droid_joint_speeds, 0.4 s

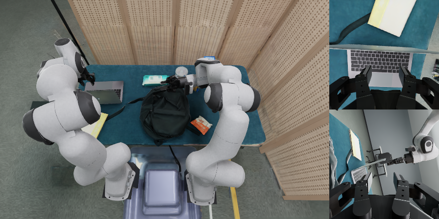R joints -14 35 16 -110 73 89 95, 527 11 215, -24 97 -1, 22 6 97, 40. L joints 34 2 -9 -121 3 124 150, 497 490 251, -1 4 -100, -15 99 4, 50. Camera -128 -40 1134, 46 3 -89, 5 -100 -1

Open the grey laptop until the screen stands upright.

[0.00, 0.00, 0.00, 0.00, 0.00, 0.00, 0.00, 0.53, -0.02, 0.01, 0.01, 0.04, 0.00, -0.03, -0.02, 0.41]
